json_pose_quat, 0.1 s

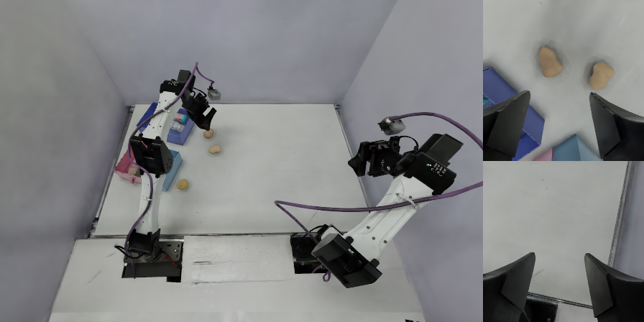R 209 -391 300, 80 16 -57, 20 -98 1, 61. L 522 138 131, 27 -47 -84, -83 -55 4, 72. Camera -125 2 855, 52 -3 -86, -3 -100 2
{"right": {"position": [0.209, -0.391, 0.300], "rotation": [0.042, -0.883, -0.088, -0.459], "gripper": 0.061}, "left": {"position": [0.522, 0.138, 0.131], "rotation": [0.152, 0.848, -0.447, 0.241], "gripper": 0.072}}

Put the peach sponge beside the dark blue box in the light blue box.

{"right": {"gripper": 0.062}, "left": {"position": [0.548, 0.131, 0.112], "rotation": [0.132, 0.861, -0.411, 0.268], "gripper": 0.073}}
